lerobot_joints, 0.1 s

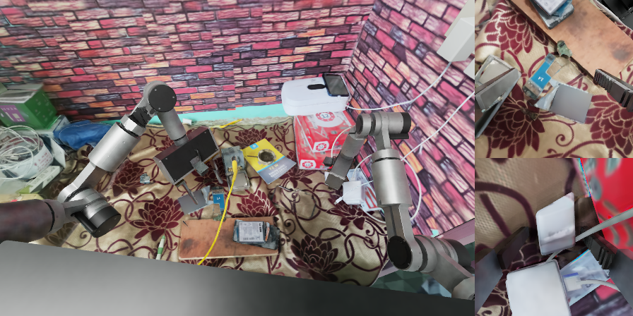R joints 144 -98 -87 -52 -15 98 -62, 612 -277 16, 15 -13 -98, 88 -44 19, 61. L joints -126 -95 124 -85 -46 114 76, 474 137 98, -26 -34 -90, -79 61 -1, 92. Torso joints 488. Base. Head 7 52. Camera 145 7 687, 61 8 -79, 12 -99 0
{"right_j1.pos": 144.4, "right_j2.pos": -97.6, "right_j3.pos": -87.4, "right_j4.pos": -52.1, "right_j5.pos": -14.6, "right_j6.pos": 98.1, "right_j7.pos": -61.9, "right_grip.pos": 66, "left_j1.pos": -126.3, "left_j2.pos": -95.2, "left_j3.pos": 123.8, "left_j4.pos": -85.5, "left_j5.pos": -45.7, "left_j6.pos": 113.9, "left_j7.pos": 76.2, "left_grip.pos": 100, "t1.pos": 488.0, "forward.pos": 0.0, "left.pos": 0.0, "turn_left.pos": 0.0, "pan.pos": 6.8, "tilt.pos": 51.6}

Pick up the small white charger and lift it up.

{"right_j1.pos": 144.4, "right_j2.pos": -97.6, "right_j3.pos": -87.4, "right_j4.pos": -52.1, "right_j5.pos": -14.6, "right_j6.pos": 98.1, "right_j7.pos": -61.9, "right_grip.pos": 65, "left_j1.pos": -128.2, "left_j2.pos": -95.6, "left_j3.pos": 124.1, "left_j4.pos": -73.9, "left_j5.pos": -46.0, "left_j6.pos": 108.2, "left_j7.pos": 84.3, "left_grip.pos": 100, "t1.pos": 488.0, "forward.pos": 0.0, "left.pos": 0.0, "turn_left.pos": 0.0, "pan.pos": 6.8, "tilt.pos": 51.6}
